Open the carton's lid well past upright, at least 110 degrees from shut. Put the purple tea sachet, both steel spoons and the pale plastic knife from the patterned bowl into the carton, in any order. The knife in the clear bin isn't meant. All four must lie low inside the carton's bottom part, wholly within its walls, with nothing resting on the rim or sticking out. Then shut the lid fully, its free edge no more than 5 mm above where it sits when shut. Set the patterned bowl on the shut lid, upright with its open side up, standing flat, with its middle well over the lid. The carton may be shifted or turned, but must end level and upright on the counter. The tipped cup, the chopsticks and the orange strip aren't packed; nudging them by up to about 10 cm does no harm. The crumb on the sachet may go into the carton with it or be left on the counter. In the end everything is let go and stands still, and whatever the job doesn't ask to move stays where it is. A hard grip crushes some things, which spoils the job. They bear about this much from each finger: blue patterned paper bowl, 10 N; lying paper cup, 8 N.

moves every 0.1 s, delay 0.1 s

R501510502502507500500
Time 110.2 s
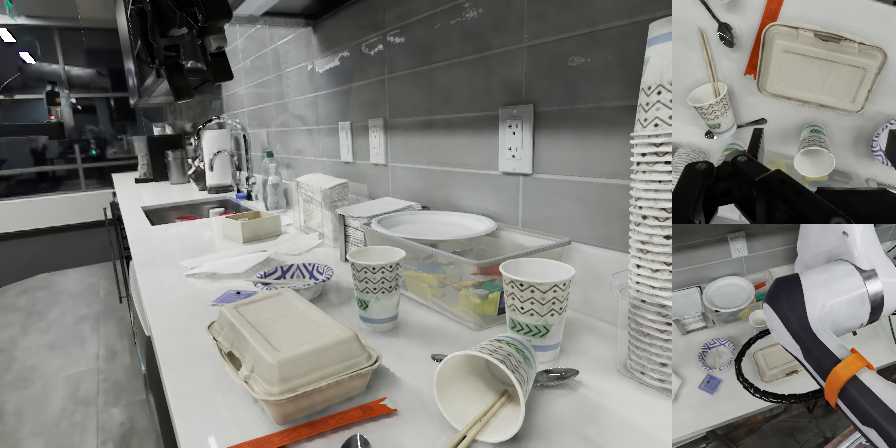C513 R465490365522597506436510576089e345434302

R502519503505515501500
R503527505507522501500
R504532506509525501500
R504533506509526501500
R504533506509527501500
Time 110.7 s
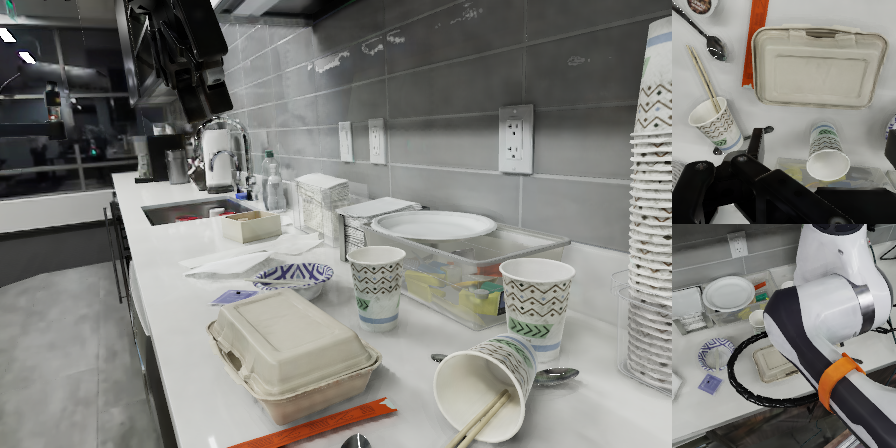C513 R466500366522597508456503590089e345433304

R504532506509527501500
R504531506509527501500
R504531506509527501500
R504531506509528501500
R504531506509528501500
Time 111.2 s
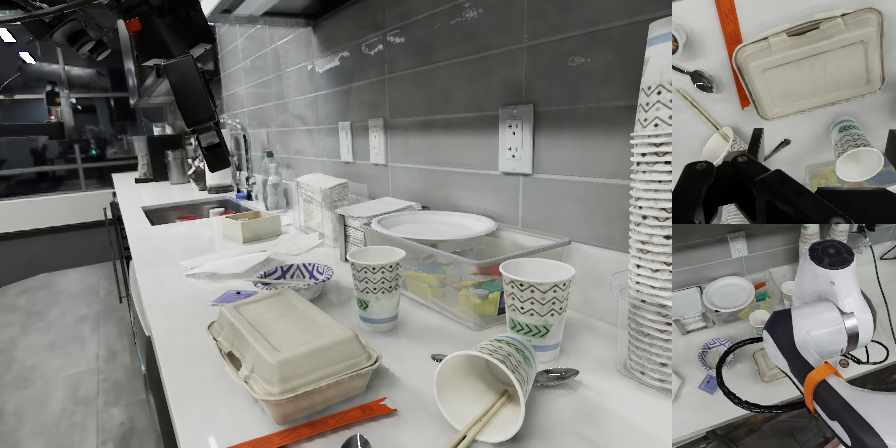C513 R467511368523597510484493598089e344432308

R505532506509528501500
R505532505509527501500
R505532505509527501500
R505532505509527501500
R505532505509528501500
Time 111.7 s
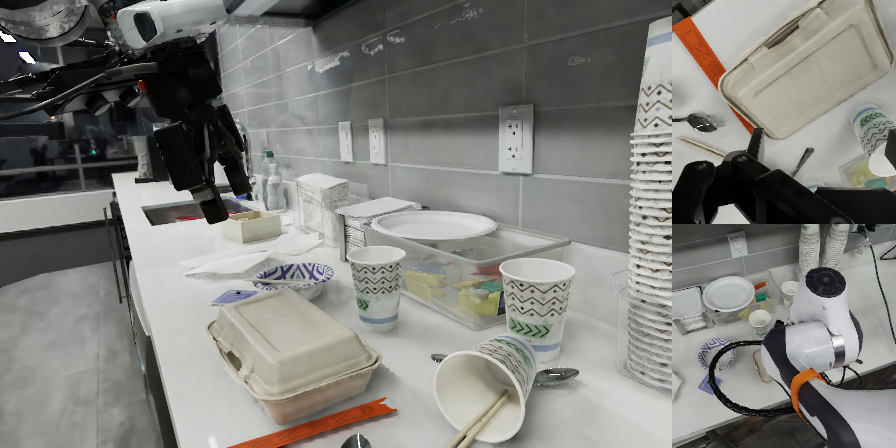C513 R468524371526596513519482596089e347430314

R505532505509528501500
R505532505509528501500
R505532504509527502500
R505532504509527502500
R506532504509527502500
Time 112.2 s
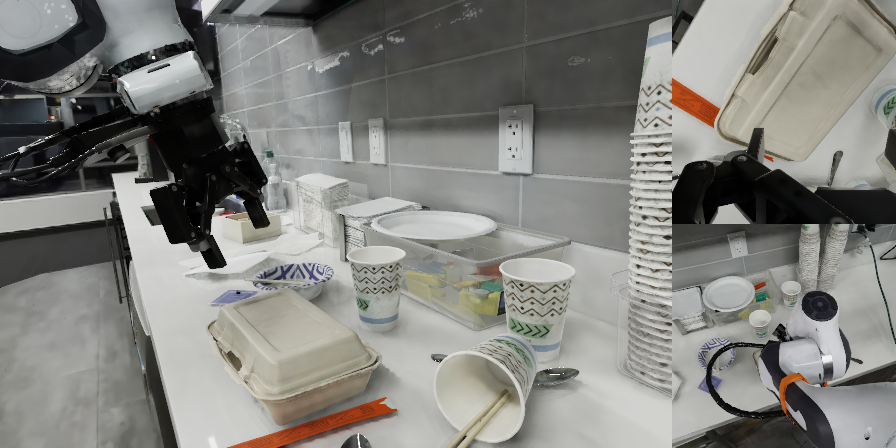C513 R469535372528595515546473584089e351428319

R506532505508528502500
R505523503506520501500
R505521503506519501500
R505519503506518501500
R505519502506518501500
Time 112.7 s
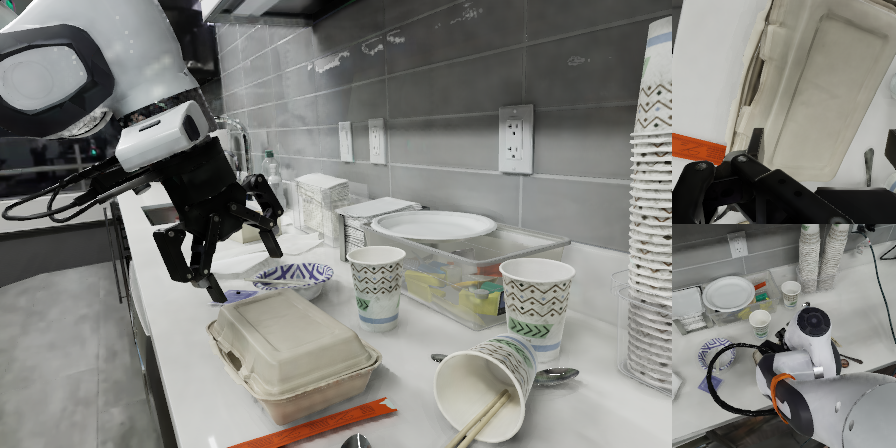C513 R470544374530594515567468567089e358425324

R504514502504513500500
R503513501503512500500
R503511501503511500500
R503510501504511500500
R503510501504510500500
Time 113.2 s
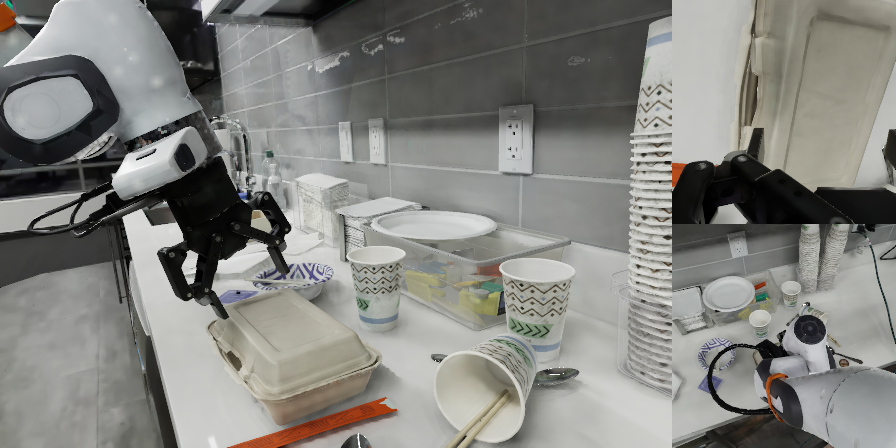C513 R471549375532594515575466557089e363424328

R503510500503510500500
R503511500503510501500
R502508500503509500500
R502505500502506500500
R502503500501504500500
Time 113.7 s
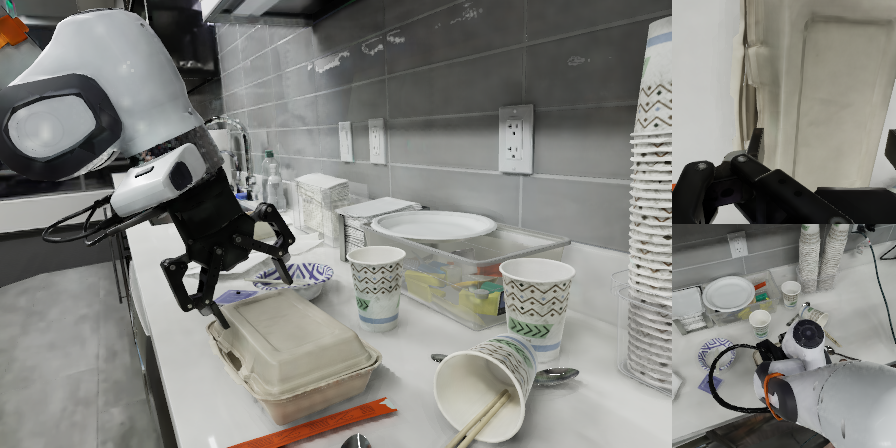C513 R471552375532594515580465549089e366423330

R502501499501504500500
R502500499501503500500
R502499500501503499500
hold
hold
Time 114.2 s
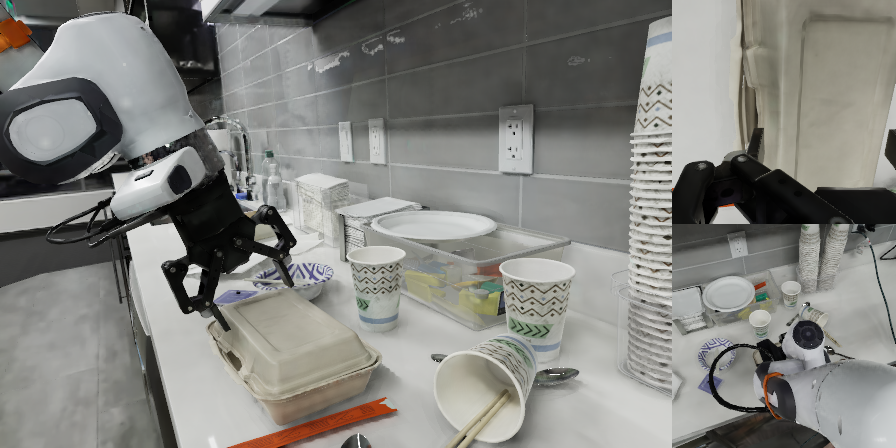C513 R471552375533593514581464547089e367423330

hold
hold
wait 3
R502509501501500498500
R503516503502500497500
R503521504502500497500
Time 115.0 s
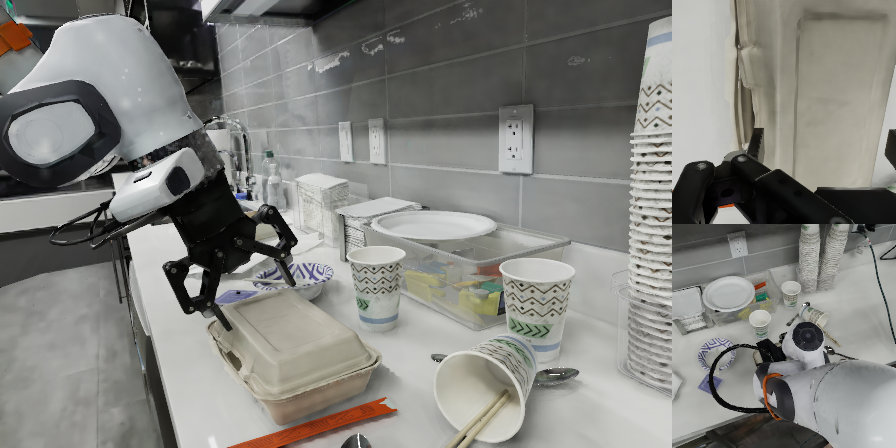C513 R472553375536592515580462546089e369423331

R501521506502500498500
R502518508503499497500
R503515508503499497500
R503513507502498497500
R503510504501498498500
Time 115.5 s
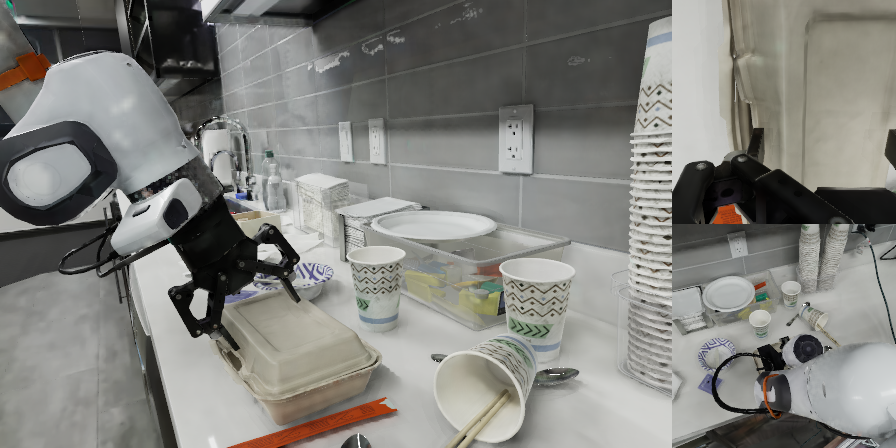C513 R473559376540590517579457543089e379423333

R503509503501498498500
R502509502
R501509502
R500508502499497499500
R500506502499497500500
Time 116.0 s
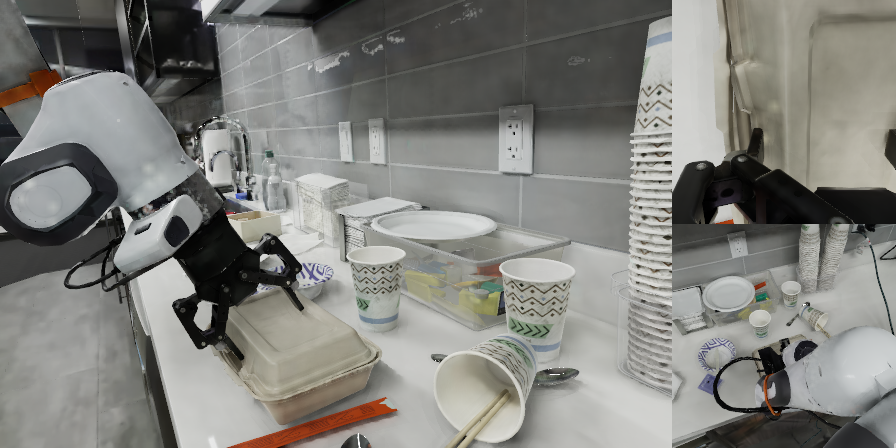C513 R474562377542589519579454541089e385423334

R499505501499497500500
R498505501499497501500
R498505501499497501500
R498504501499497501500
R498504501499497501500
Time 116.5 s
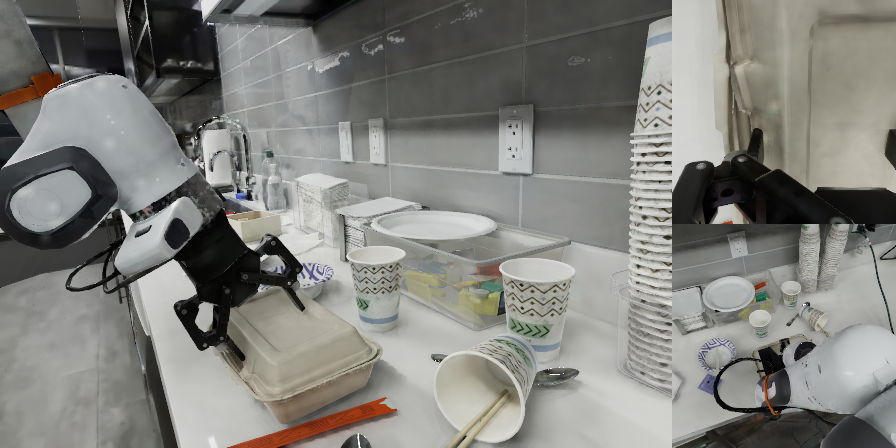C513 R474562377542589519578454541089e386423334

R498504501499497501500
R498504500
R498504500
R498504499
R498504499
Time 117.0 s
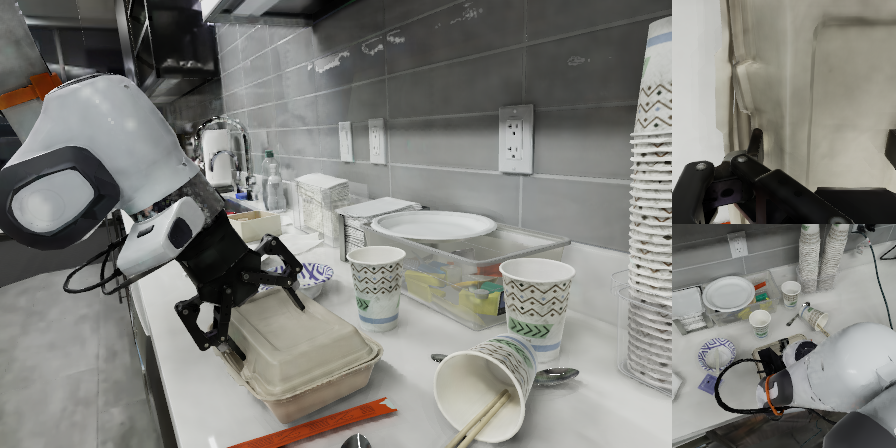C513 R474562377542589520577454544089e387423333

R498504499
R499502500
R500501500
R498498499499500501481
R496495498499500501481
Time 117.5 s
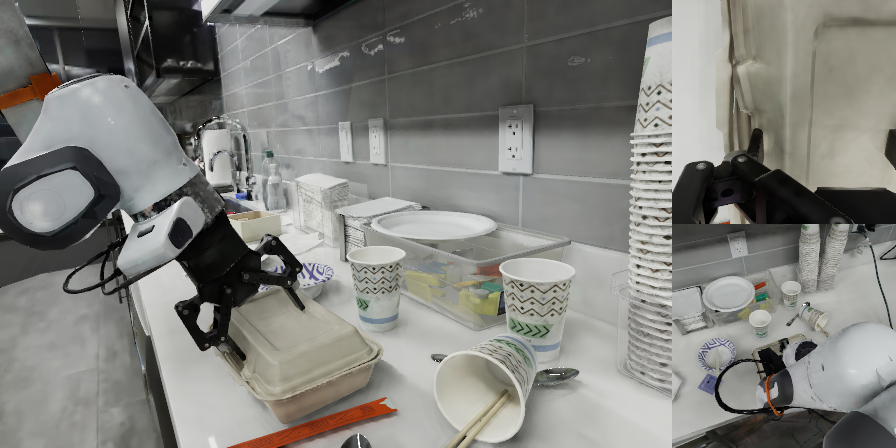C513 R475562377542589520577454544087e386423333

R495491497499500501460
R494489495499501502460
R494486495499501503460
R494485495499501503460
R496481496498500503460
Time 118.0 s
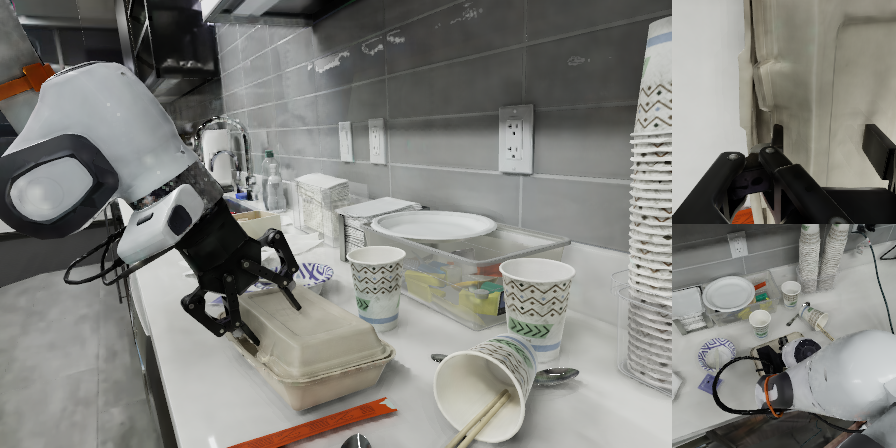C513 R475557378543588520576452544058e381423332

R498478497498500503460
R499474497499501503460
R500470497499501502460
R499460497496501507462
R499451496493501512466
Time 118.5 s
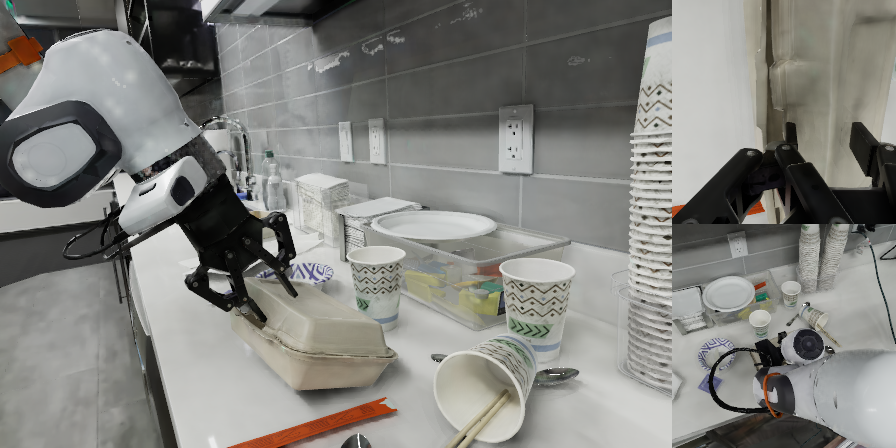C513 R475551379540590519578456545043e372423331

R501450497490502517468e451509512
R504451496487503519471e473506517
R506460497486505520474
R507468498486506521475
R507475500487507522476
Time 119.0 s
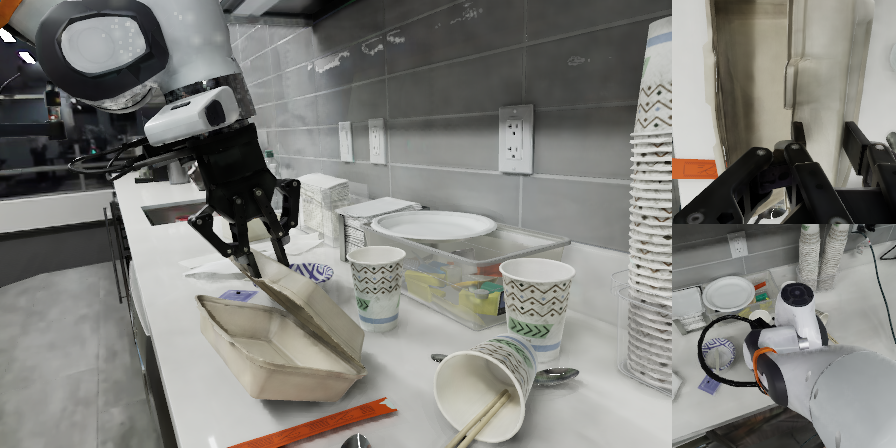C513 R474538377515599505586484549034e365424333

R508480502487507524476
R510484503487506524490
R511486504487506525490
R512488505488506525490
R512488506488507525490
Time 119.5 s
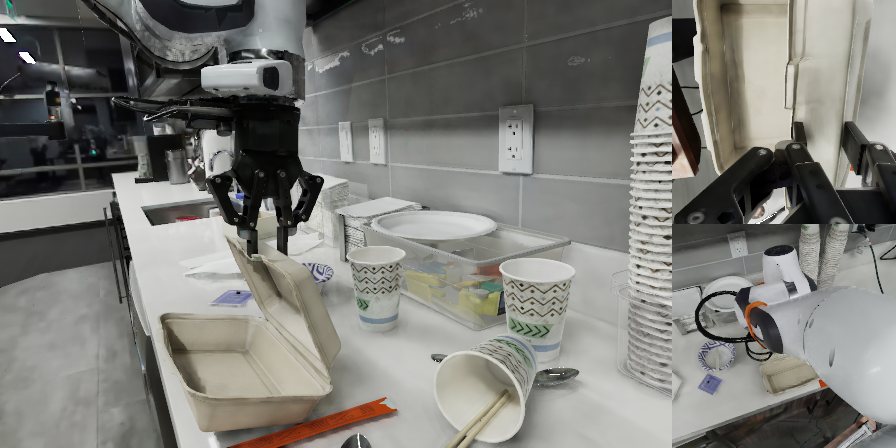C513 R474535375485598488588519544034e383424336

R514490507488507526490
R516492508488506526490
R517494509489506526490
R518495510489505526490
R516493511493504518490
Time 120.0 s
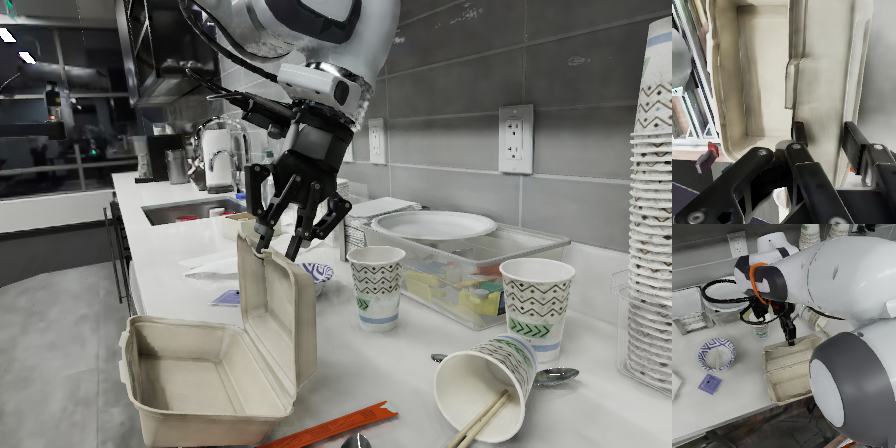C513 R476536373453585475578553534033e409430337

R513490513496503510490
R508486513498502504517
R504480511499501501517
R505486512500502499525
R509495512502503499518
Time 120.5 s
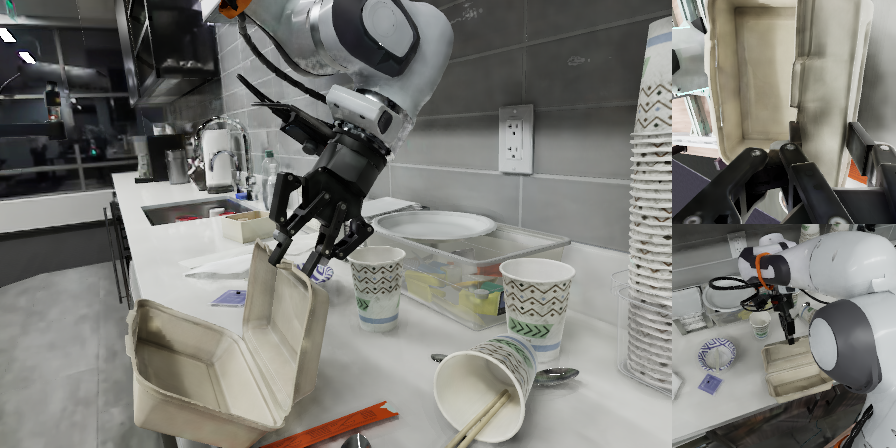C513 R480538374444579474573562531048e424437337

R513507512505504498516
R516517512508506498507
R519525513510507497512
R519527513513508496506
R516529514515508495509
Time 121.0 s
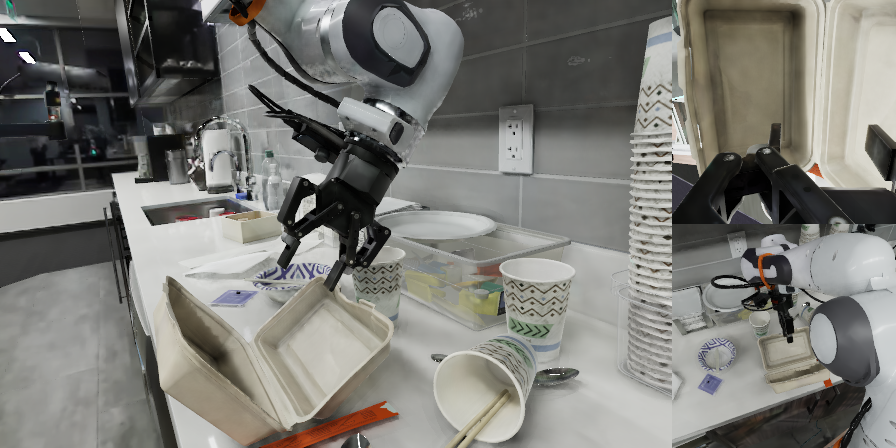C513 R485546376446582480576557531071e427439336

R513530513516508494500
R508531510515506495507
R504529508514505496500
R501519507511503497500
R500516506510503496500
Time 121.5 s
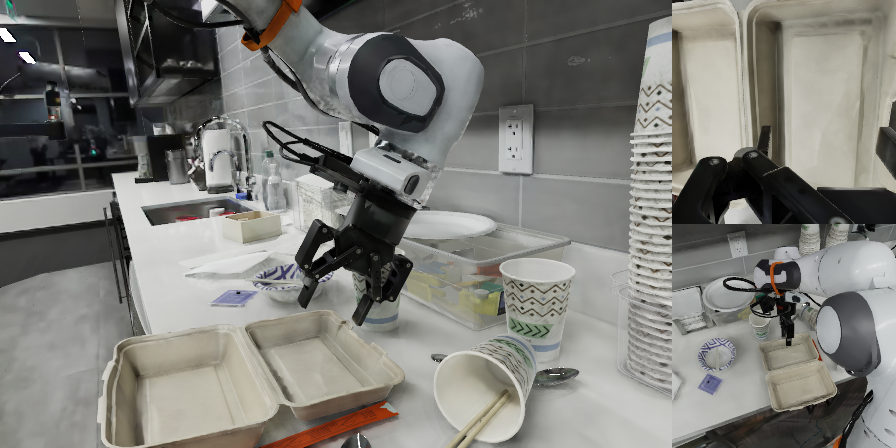C513 R490560378450586495581549532079e430442334

R500513507510503496500
R500511506510503495500
R500507505509503496500
R502504505508502496500
R504500505507501497500
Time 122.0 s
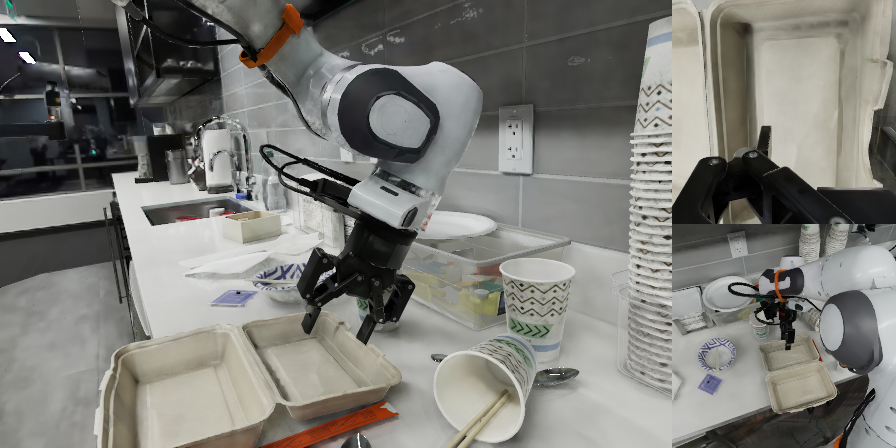C513 R491566379453588501584544533079e431442333

R506499507506501497500
R507498507506501497500
R507499508505501497500
R508499508505501497500
R507497507505501497500
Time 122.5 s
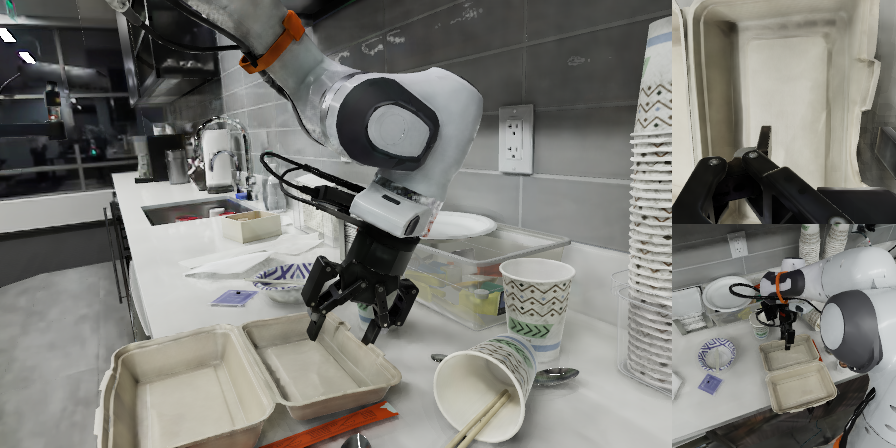C513 R493568380456590503585541534079e432443332

R505496506505501498500
R504494505504501498500
R503493504504501498500e494495503
R503493504504501499500
R503492505504500499500
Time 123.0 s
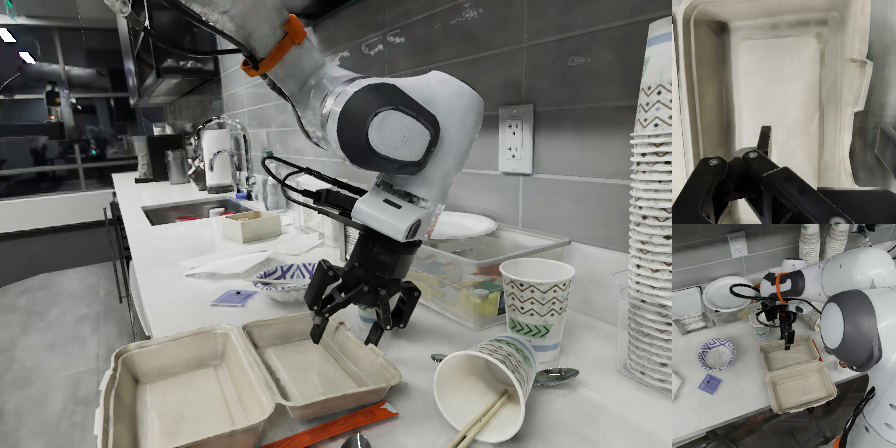C513 R493569381456590504585540534079e432443332

R502492504503500499500
R501492503
R500493501
R499496500
R498498499
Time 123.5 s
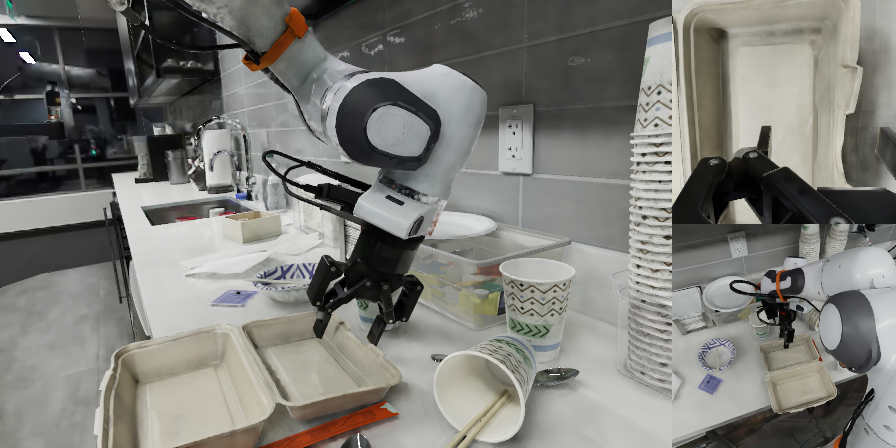C513 R495567382457590507586538535079e431442333

R497501498
R497502498
R497502498
R497501499
hold
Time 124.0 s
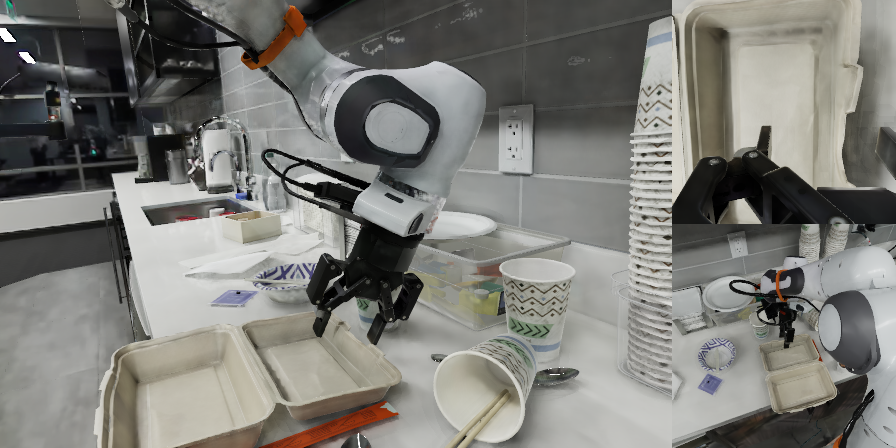C513 R494567382457590507586538535079e431442333

hold
hold
hold
R508504501502499493482
R516508502504499486482
R521510503505499483470
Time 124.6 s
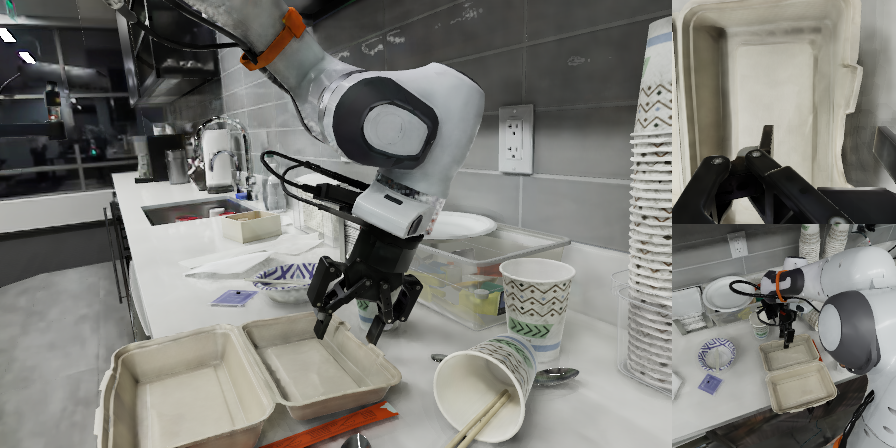C513 R496568382462592508587533536066e430442333

R520509503506499483480
R518505502504499488489
R517503503502500493500
R517501504501500496500
R519501505
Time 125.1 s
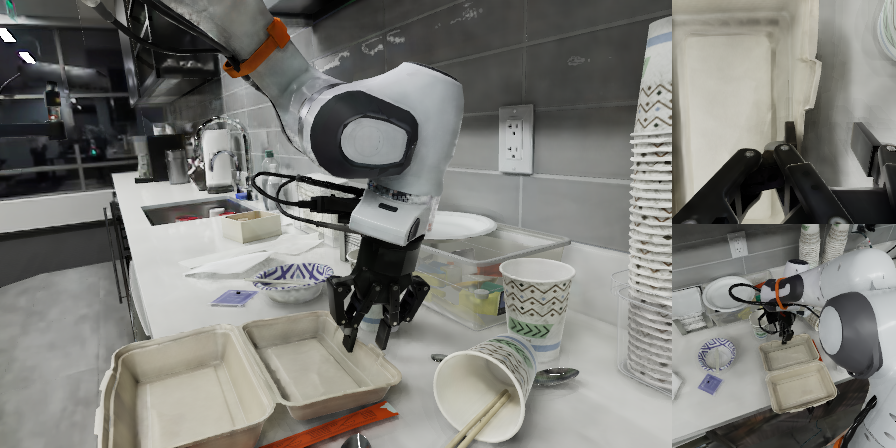C513 R502571384475596512591519538046e428440333

R518496505
R516493505
R519484501498493495500
R521476498495487492500
R523478494492481488500
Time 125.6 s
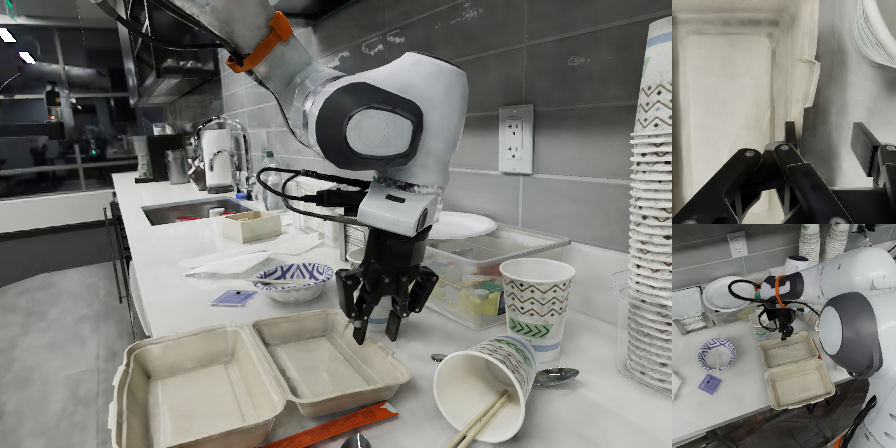C513 R507567385479597511590515541046e428440333

R524483492490478486500
R526492490490477485500
R529500489490477485500
R532505487491478484500
R533508487491477484500
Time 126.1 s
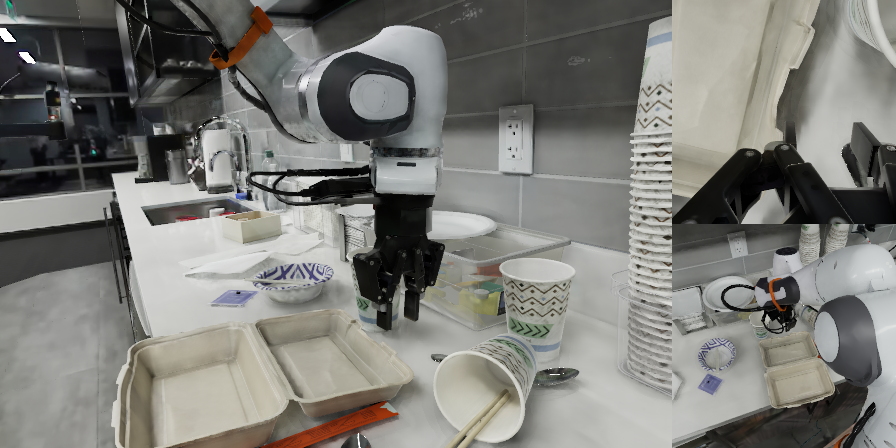C513 R515562382495600497577506563046e425438335

R531508488491478485500
R527508490492480487500
R523508493493483489500
R517507496496488492500
R515507498496490493500
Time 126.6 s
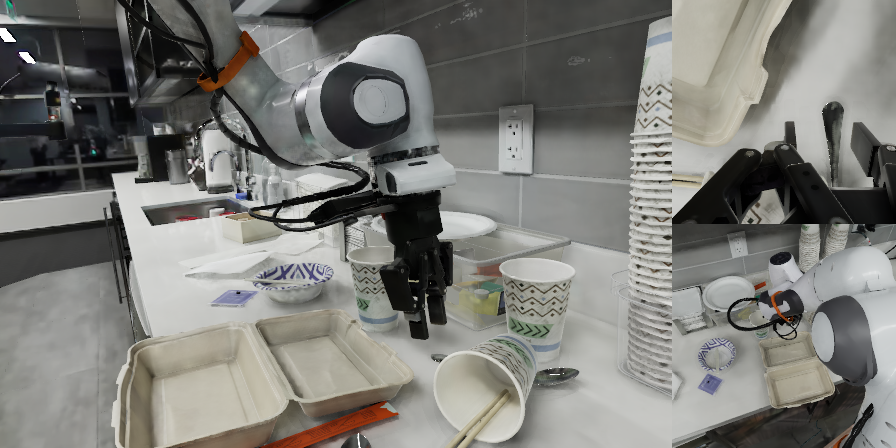C513 R524563377512599489562501578046e425438336

R515507498497491494500
R515507498496491494500
R515507499497491494500
R515508499497491494500
R515509500497491494500
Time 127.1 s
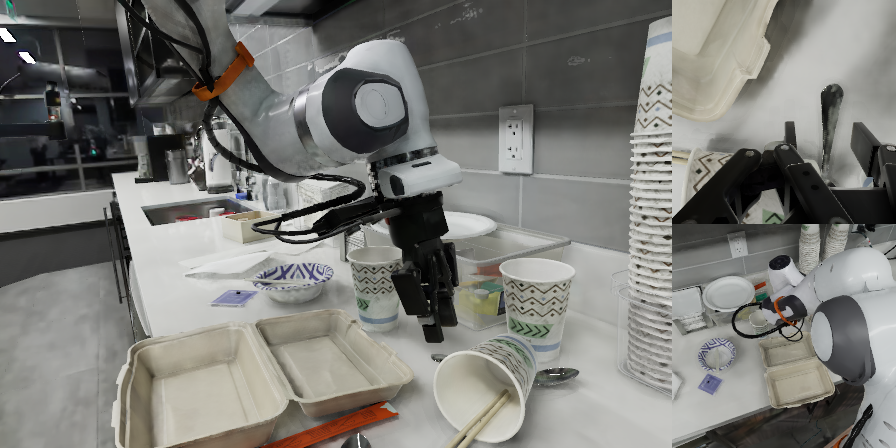C513 R527563376519597487555501583046e426438336

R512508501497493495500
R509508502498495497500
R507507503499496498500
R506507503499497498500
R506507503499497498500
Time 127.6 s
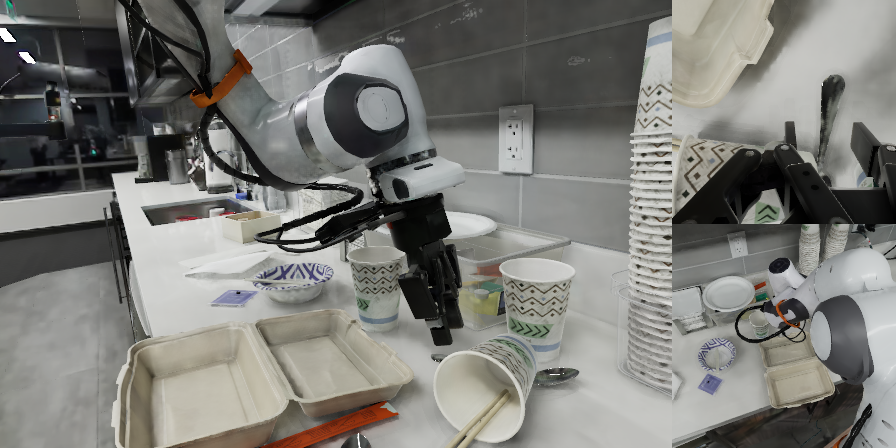C513 R529564375522596486552501586046e426439336

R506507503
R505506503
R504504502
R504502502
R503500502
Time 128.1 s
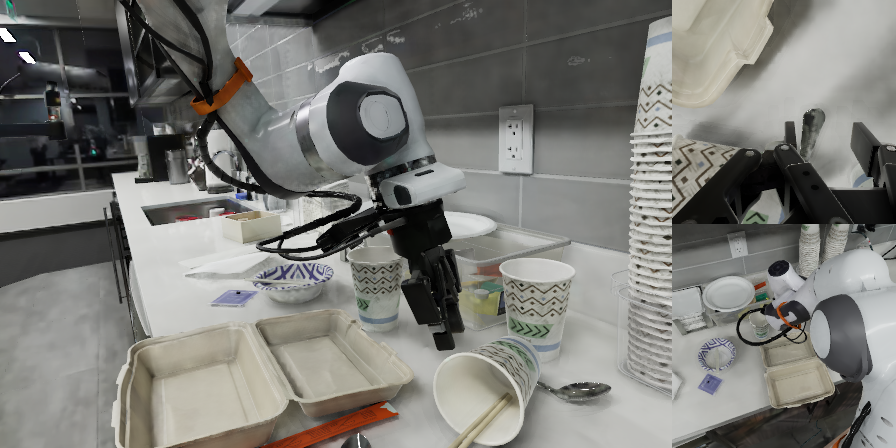C513 R529566375524596486548501587046e427439336

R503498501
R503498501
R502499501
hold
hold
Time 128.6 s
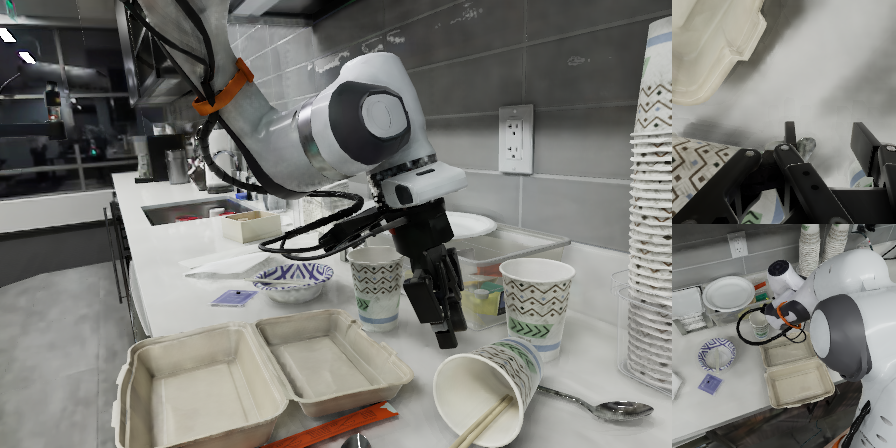C513 R530565376524596486549500587046e427440336

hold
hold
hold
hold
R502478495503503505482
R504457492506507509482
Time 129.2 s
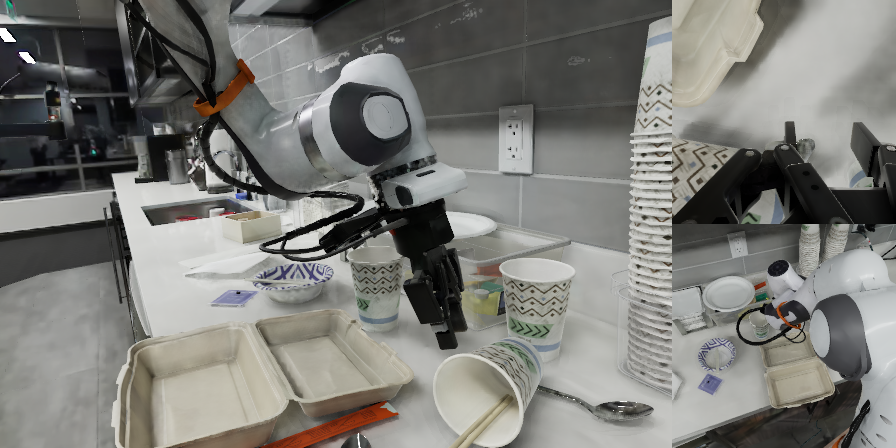C513 R530565376524596486550501586043e427440336

R514454484508507511485
R522458478508505511494
R526470473508504511500
R518485482507502509500
R522496485507501508500
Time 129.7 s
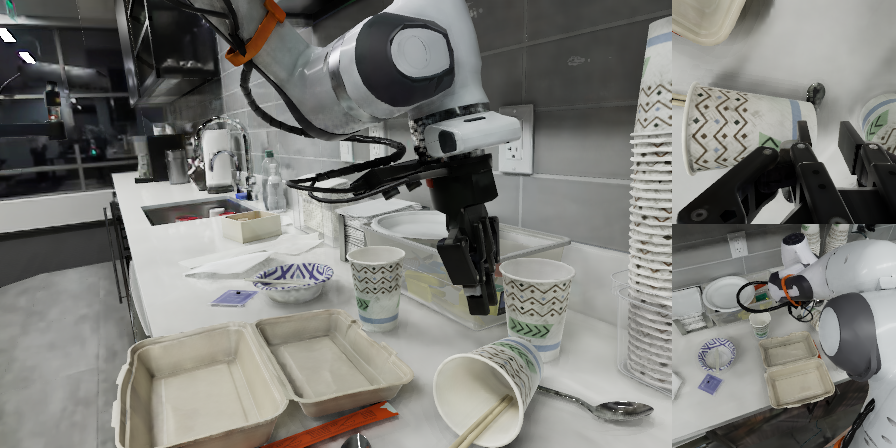C513 R539551366513599489560501580028e428440332

R526502486508500508500
R531503483508501509500
R528502486508500508500
R529509485508500507500
R528514488508500507500
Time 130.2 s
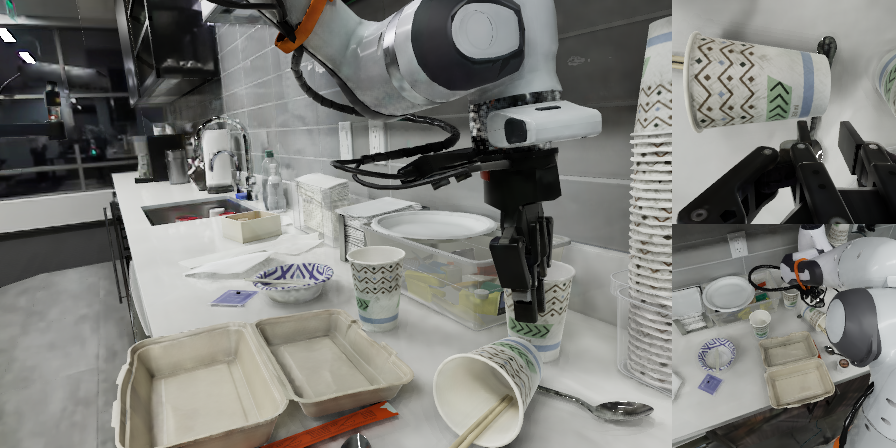C513 R548551357506600492563502577028e435446329

R526517489508500507500
R522515493508500506500
R515516498507499504500
R509515502506498503500e512515501
R505514504505498502500
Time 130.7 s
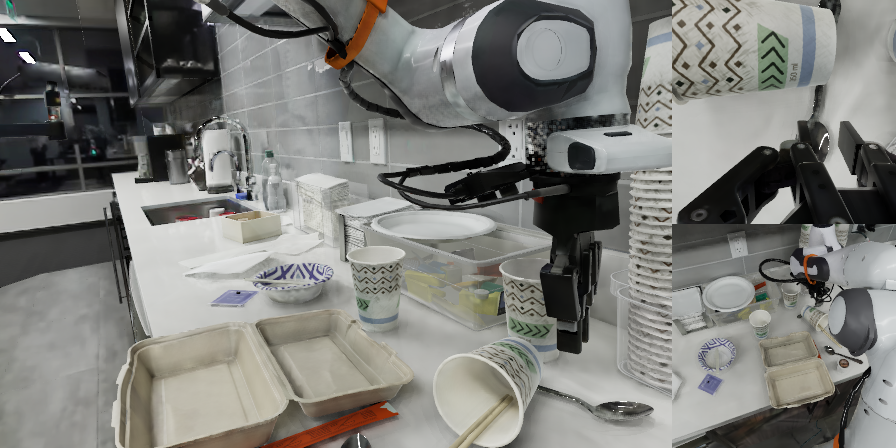C513 R555558352501600495565503576028e443454327

R503511505505497502500
R503509506504497501500
R503508506505497500500
R504508505505497500500
R504508505505497500500
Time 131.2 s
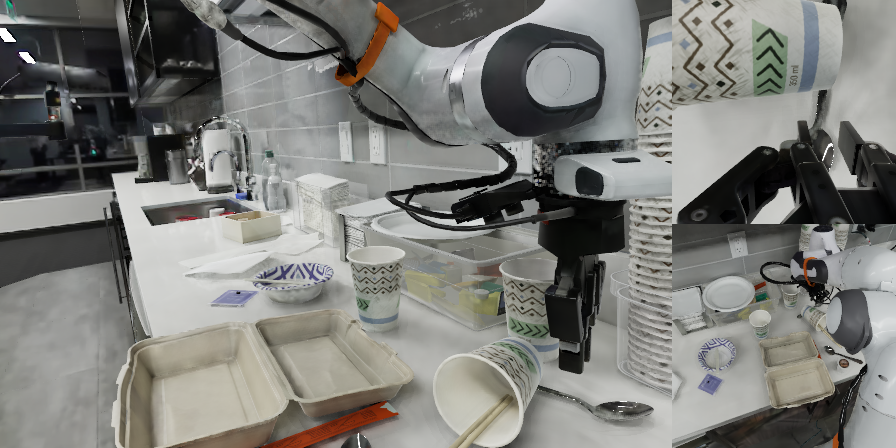C513 R555563352499600496565504576028e445457327

R504507504504497500500
R504504505504498499500
R504502505504498499500
R504500505504498499500
R503499505504498499500
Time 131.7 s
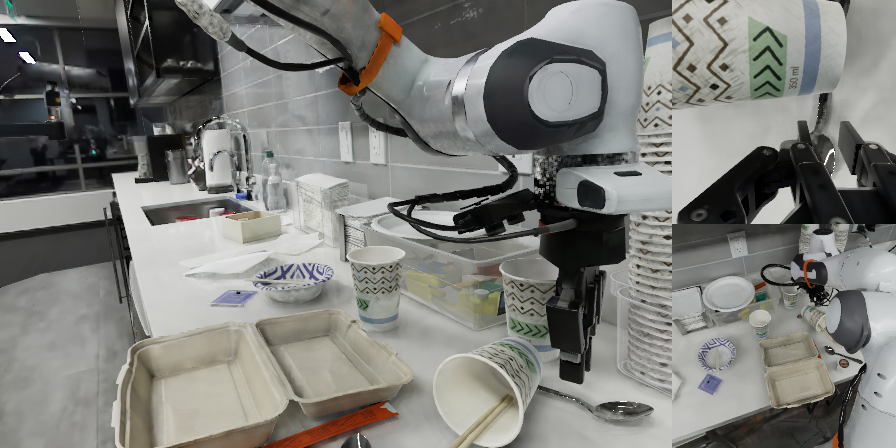C513 R555565352499600496565504576028e446458327

R503499505504498499500
R503499504504498500500
R502499504504498500500
R501499502503498500500
hold
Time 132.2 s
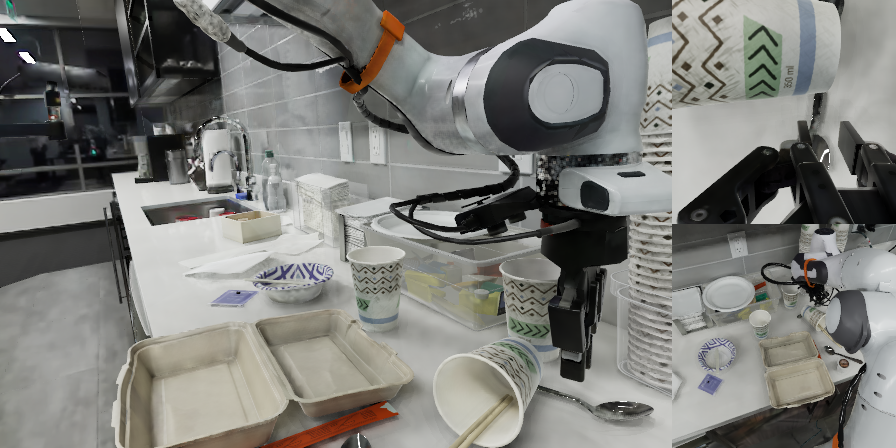C513 R556565353500600499564501577028e446458327

hold
hold
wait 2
R500507500500501500500
R500514500
R499519500500503500500
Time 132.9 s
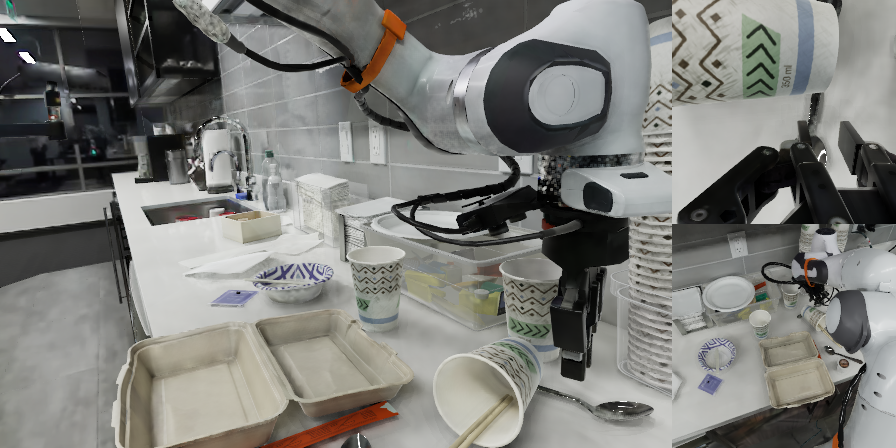C513 R556566353500600500563500577028e446459327

R499521499500503500500
R499518499499503500500
R498514500499503500500
R498511500499503500500
R499509500499503500500
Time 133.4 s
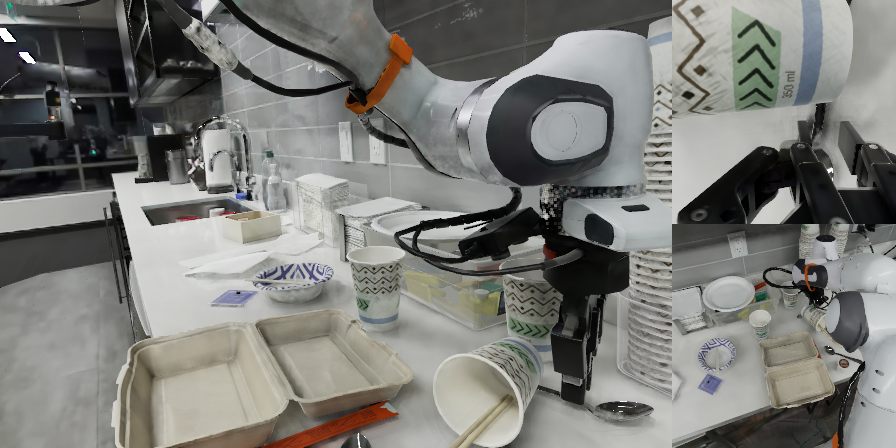C513 R556572353499600501564500577028e448461327

R498509500499503500500
R497509500499503500500
R496510500498503500500
R496507500498503499500
R496507500498503499500
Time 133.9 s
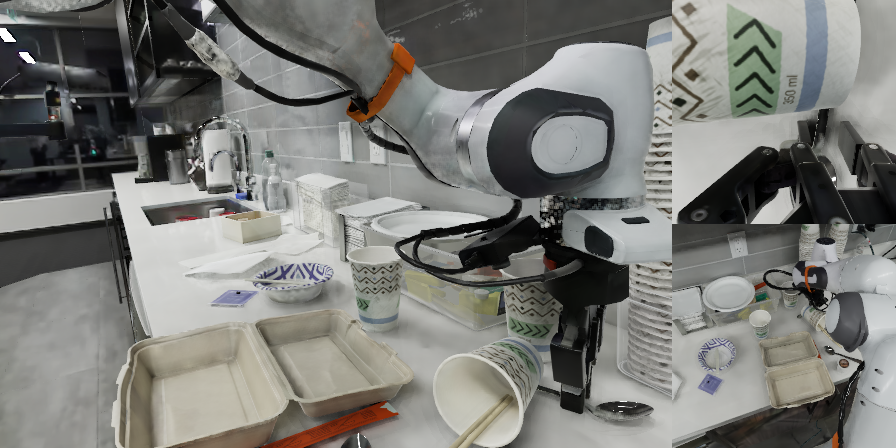C513 R556574353499600501564500577028e448462327

R495507500498503500500
R494507500498503500500
R494507500498503500500
R494507500
R494507500
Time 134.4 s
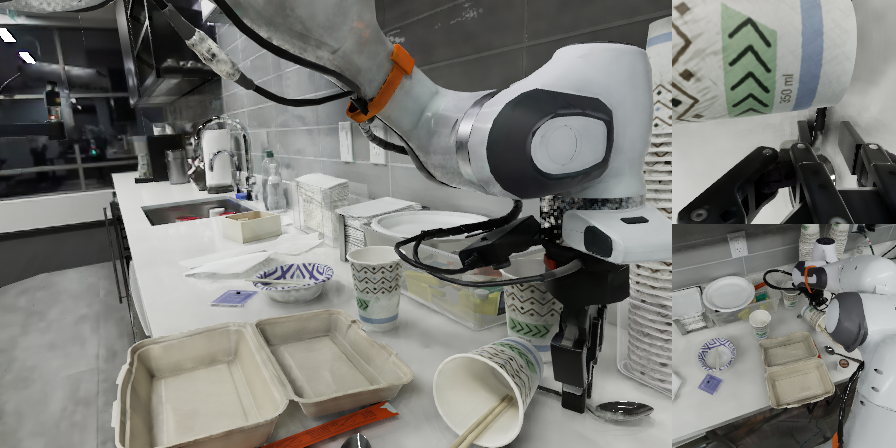C513 R557574353500600501565499576028e448462327

R494507500
R494507500
R494507500
R494507500
R494507500
R494507500
R494507500
R495504500
R496501500
R494503500
R493504500
R493504500498501500472
R493504500498501500472
R493504500498501500475
R493505499498501500484
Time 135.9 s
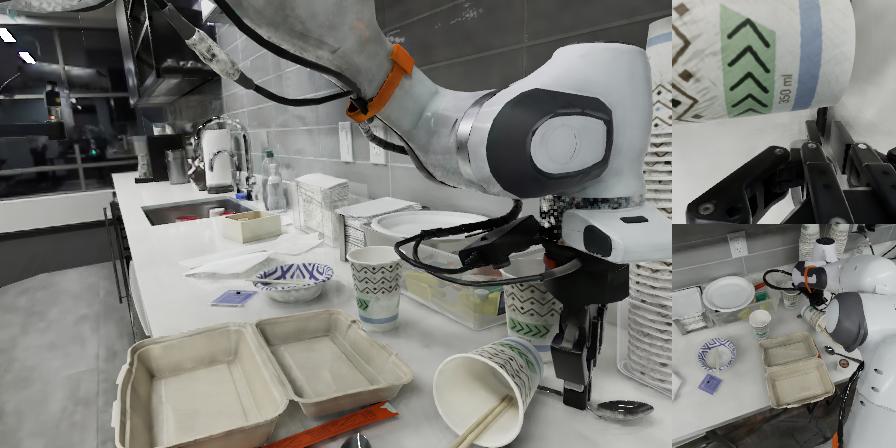C513 R557574353500600501565499576009e448462327

R493505499498501500492
R493505499498501501492
R493505499498501501492
R493505499
R493505499
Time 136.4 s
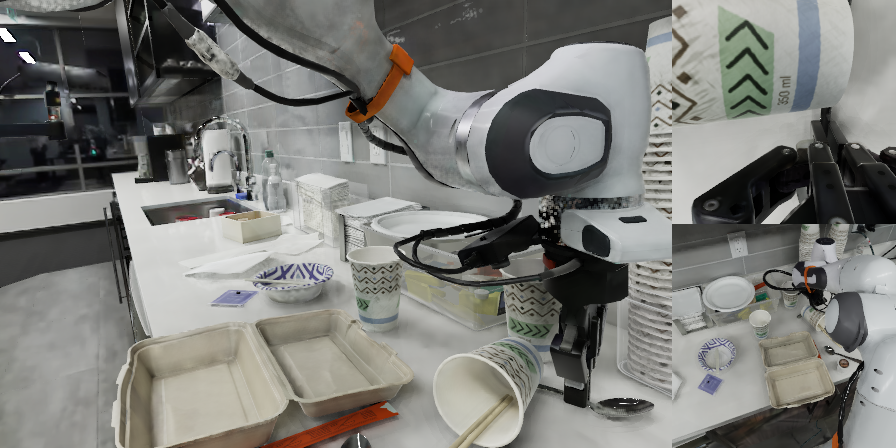C513 R557574353500600501565499576008e448462327

R493505499
R493505499
R493505499
R493505499
R493505499
R493505499
R493505499
R493505499
R493505499
R493505499
R493505499
R493505499
R493505499
R493505499
R493505499
R497499499499504501492
R500493500499507501492
R501475500499507501492
R502456500499505501492
R502435499499504501492
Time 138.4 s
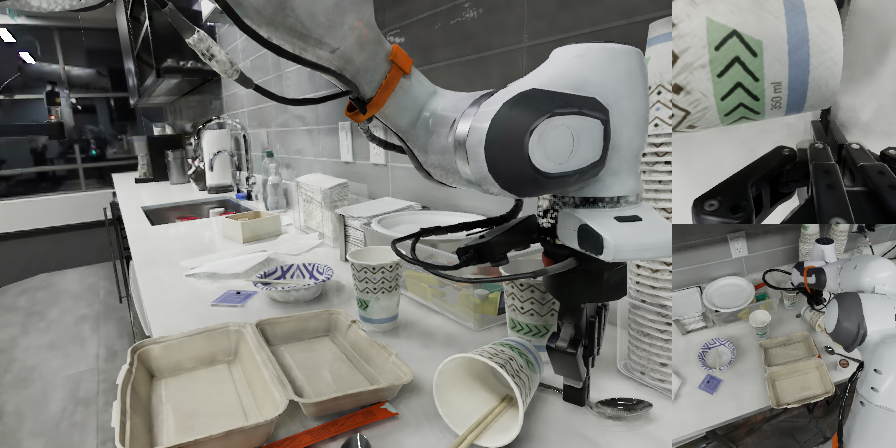C513 R557570354501600500569500572008e446459328

R501420499
R484421499500503501492
R467428499500504501492
R452451498500504502492
R441471496501504503492
